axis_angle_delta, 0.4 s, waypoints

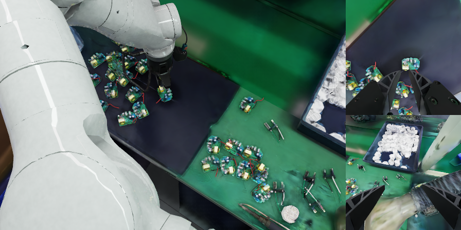R 357 -316 229, 53 14 -83, 25 -97 -1, 89. L 366 401 60, 0 0 -100, -61 -80 0, 30. Camera 39 141 805, 31 20 -93, 55 -83 0

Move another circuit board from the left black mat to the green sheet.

left position: -0.3 -0.2 -3.9; rotation: -0.26 0.00 0.97 0.8; gripper: 3.0
